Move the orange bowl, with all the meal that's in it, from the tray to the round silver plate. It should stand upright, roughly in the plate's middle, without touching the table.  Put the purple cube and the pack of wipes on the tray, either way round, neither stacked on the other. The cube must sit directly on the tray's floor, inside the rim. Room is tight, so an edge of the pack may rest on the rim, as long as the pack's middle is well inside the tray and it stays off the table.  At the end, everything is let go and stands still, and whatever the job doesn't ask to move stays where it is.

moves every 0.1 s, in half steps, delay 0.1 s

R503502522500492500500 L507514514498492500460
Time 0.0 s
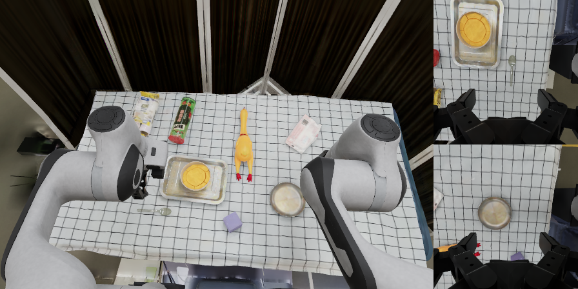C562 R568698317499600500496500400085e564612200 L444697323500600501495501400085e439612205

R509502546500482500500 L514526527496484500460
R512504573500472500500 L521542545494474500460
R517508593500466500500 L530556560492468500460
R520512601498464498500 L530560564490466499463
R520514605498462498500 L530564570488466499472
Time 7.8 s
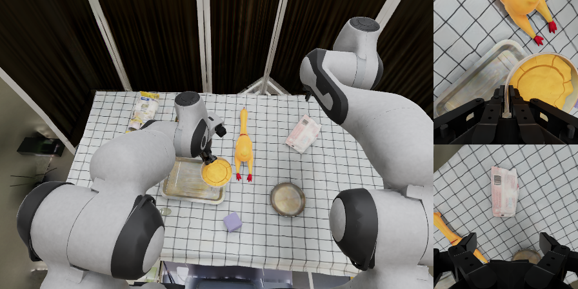C562 R581702389500600500580500440085e568613273 L488741356512599488565483426006e449611272

L572500470
L577502473
L587502475
L573502484
L577502485
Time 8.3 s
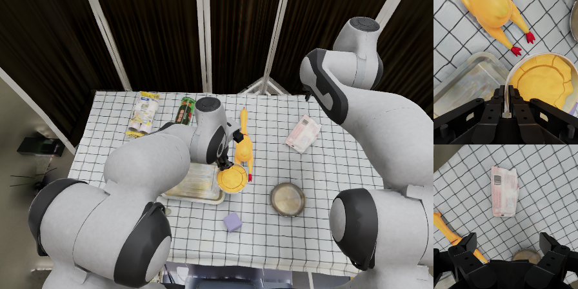C562 R581702389500600500580500440085e568613273 L502741350512598487565482426006e452611271

L581502487
L591504487
L576504490
L580504489
L580504489
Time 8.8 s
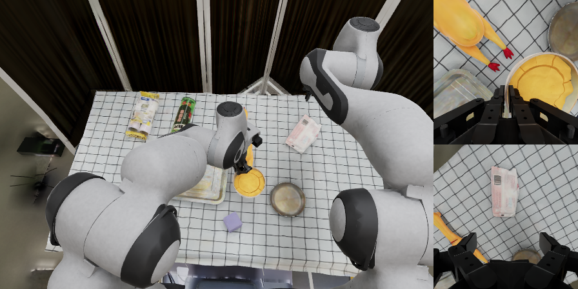C562 R581702389500600500580500440085e568613273 L517742346513598486565481427006e456613273

L587504489
L572504492
L576504492
L580504491
L590504491
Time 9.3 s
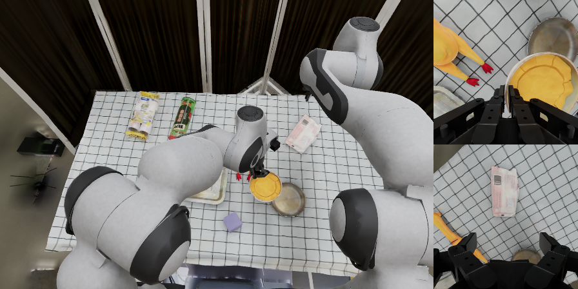C562 R581702389500600500580500440085e568613273 L531743343513598486566481427006e461615276

L574504494
L578510491
L580514491
L584516491
L566512496
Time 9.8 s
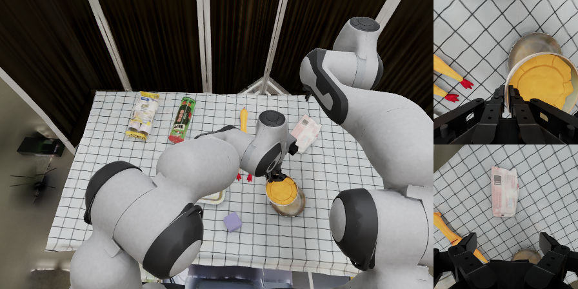C562 R581702389500600500580500440085e568613273 L545744340512598486566481427006e466619279

L548526499
L528536504
L518542507
L514540507
L514532507
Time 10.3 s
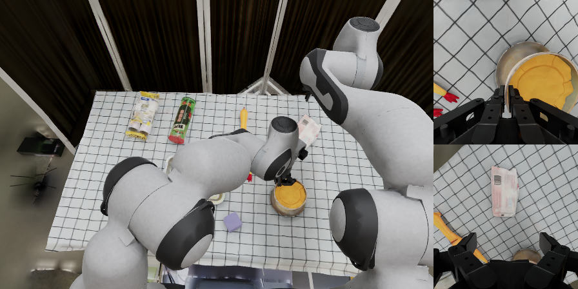C562 R581702389500600500580500440085e568613273 L551751338512598485566481427006e470622282

L512524507
L510518507
L508516508
L506516508
L504516508
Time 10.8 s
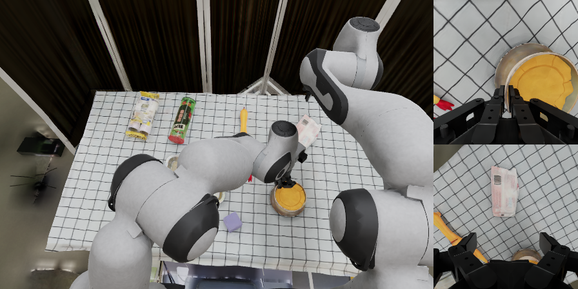C562 R581702389500600500580500439085e568613273 L552755338513598485566481427006e472625285

L504514508
L504508508
L504502508
L504498508
L504496508
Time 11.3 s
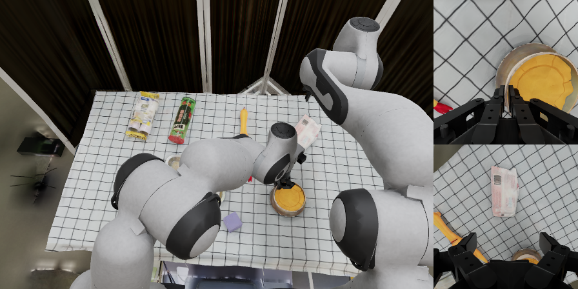C562 R581702389500600500580500439085e568613273 L552757339512598486566481427006e472626286

L504498506
L504500502
L502500500
hold
hold
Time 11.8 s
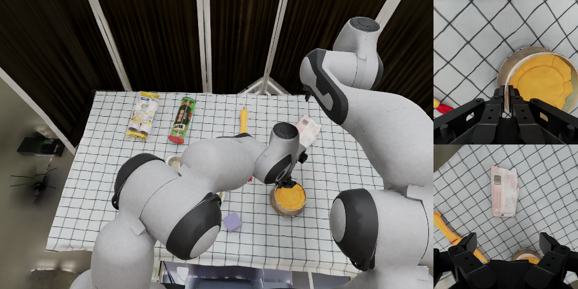C562 R581702389500600500580500439085e568613273 L553757339512598487567482427006e473626286

hold
L500500500500500500518
L500500500500500500518
L500500500500500500516
L498502498498500500508
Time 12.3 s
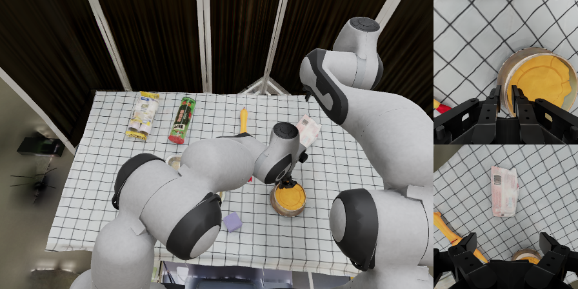C562 R581702389500600500580500439085e568613273 L553756340512598487567482427023e473626286

L496504496
L496504496
L496504496
L496504496
L496504496
L496502496
L496500498
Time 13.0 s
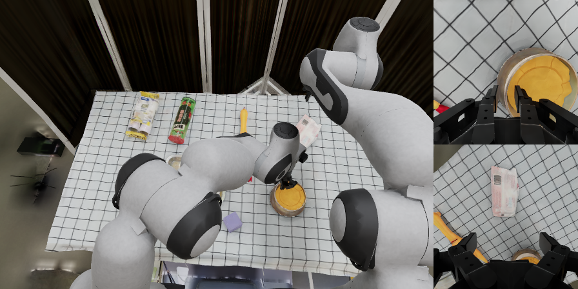C562 R581702389500600500580500439085e568613273 L553757340512598487567482428023e473626286

L496480498
L496462500
L494434500500500500540
L492406500500502500540
L471408480502504502540
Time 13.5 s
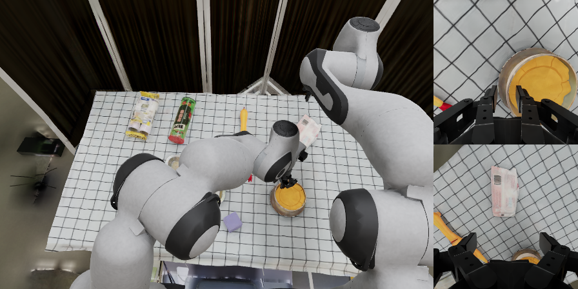C562 R581702389500600500580500439085e568613273 L553753341512599487567483428035e471624284

L448422459502508504540
L428442440504512504540
R496514496 L413464425504514506533
R494528492 L407478419504514506525
R489540491 L405484419506514504517
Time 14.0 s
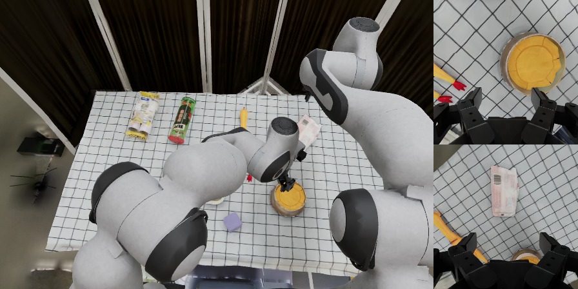C562 R581703389500600499580500439085e568613273 L543744334507599489563487424076e466617275

R492534492 L426486438508512502508
R487546489 L428486442510512499500
R483560487 L426486440510512499500
R479574483 L420488435510514499500
R483560485 L435486446510510499500
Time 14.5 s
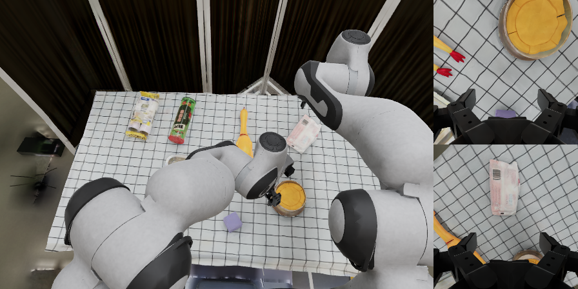C562 R578712386500600499580500439085e567613273 L531744324503600490558491419085e460611265

R481566485502502500500 L431486446512510499500
R481570487 L429488444512512499500
R479580485 L420490439512514499500
R483566489 L435490450510512497500
R483572491 L437498452512510497500
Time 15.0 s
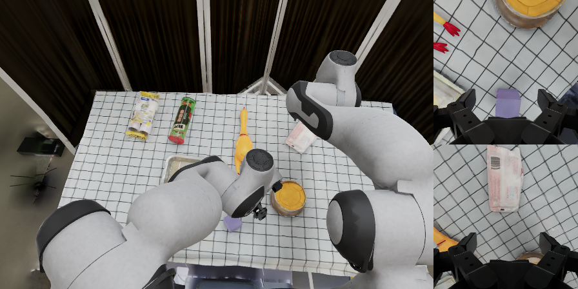C562 R574725381500600499579500439085e566614273 L519744314500600494553495415085e456607255

R481578491502502500500 L439506453512510497500
R479588489 L437516450512512499500
R484568495 L452510461510510497500
R486574497 L469512476508506498500
R486578499502504500500 L485512489506504496500
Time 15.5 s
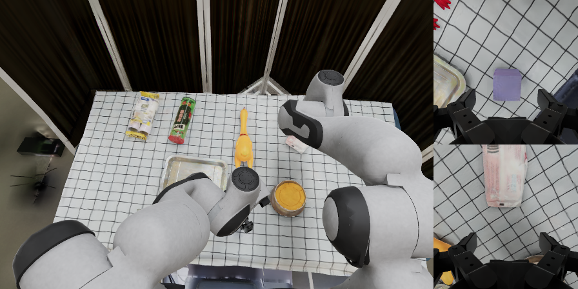C562 R571738378500600499579499439085e565615276 L510748307498600497549498413085e453605248

R484586499 L496518496506504496500
R488572501 L498516498506504496500
R490568505 L500512500504504498500
R495562510 L500508500
R497558514 L500504502
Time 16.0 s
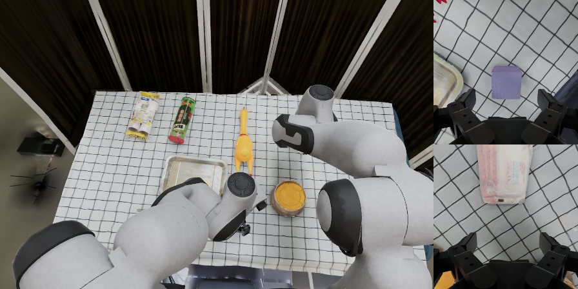C562 R569750375501600500578499438085e565618281 L509750306499600498549499413085e453605248

R499554514 L500504504
R497548514 L500502504
R497540514 L500504502
R497534514
R499530514
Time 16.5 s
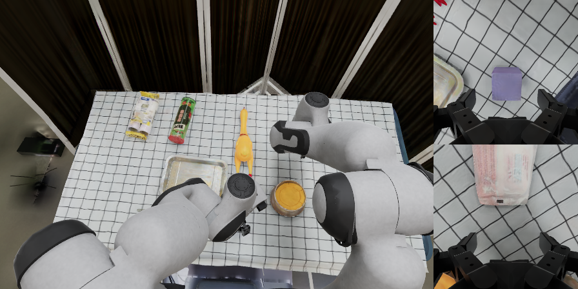C562 R569757375501600500579499438085e564621284 L509750307500600499548500412085e453605248

R499530514
R499530516
R499530514
R499526516
R499520516
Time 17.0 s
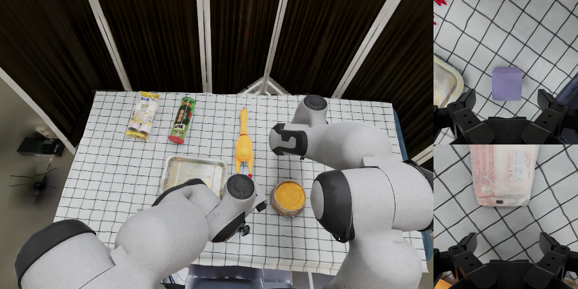C562 R569760375501600500579499438085e564622286 L509750307500600500548500412085e453605248

R499516516
R499512516
R499512516
R499512516
R499508514
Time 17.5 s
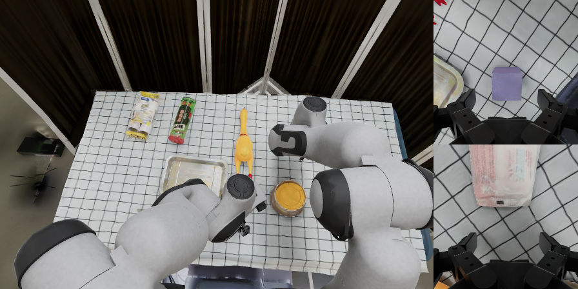C562 R568761375501600500578499438085e564623287 L509750307500600500548500412085e453605248

R501506512
R502502508
R502500504
hold
hold
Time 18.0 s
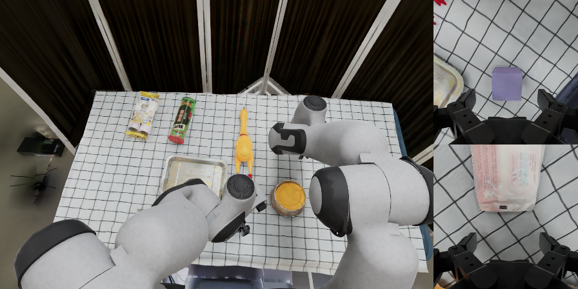C562 R569762377500600500577500437085e564624288 L509750307500600500548500412085e453605248

R500498496
R500498496
R500498496
R500498496
R500498496
R500498496
R500498496
R500498496 L498520498
R500498496 L498540498500498500500
